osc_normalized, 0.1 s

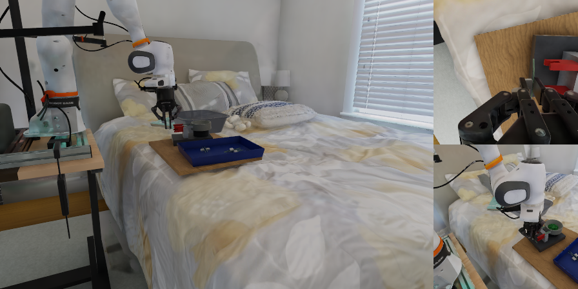R 405 -103 109, 4 1 -100, 99 -13 4, 16. Camera 164 -1309 344, 35 90 -25, 93 -36 0

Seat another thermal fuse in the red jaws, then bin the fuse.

[0.000, 0.000, 0.000, 0.000, 0.000, 0.000, 1.00]
